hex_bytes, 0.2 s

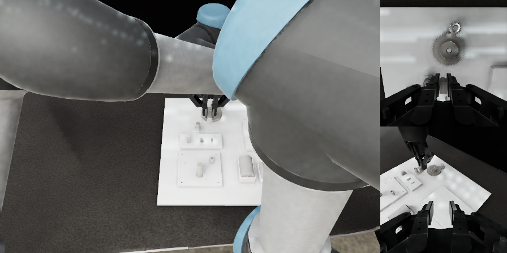R 267 541 585, -52 68 51, 70 0 71, 26. L 53 651 691, 0 100 1, 100 0 0, 12. Camera 717, 0 72 70, 100 0 0

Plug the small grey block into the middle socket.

800800800800800800B0F800800800800800800FFF
